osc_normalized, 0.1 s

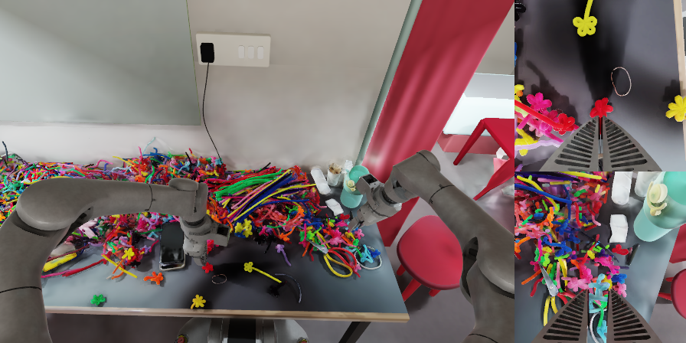R 629 -367 107, 25 12 -96, 44 -90 1, 28. L 516 140 32, 0 0 -100, -99 13 0, 2. Camera -4 -22 962, 72 -1 -70, 2 -100 3

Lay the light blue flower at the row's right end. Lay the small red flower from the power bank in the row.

[0.000, 0.000, 0.000, 0.000, 0.000, 0.000, 0.58, 0.002, -0.001, 0.055, 0.000, 0.000, 0.000, 0.99]
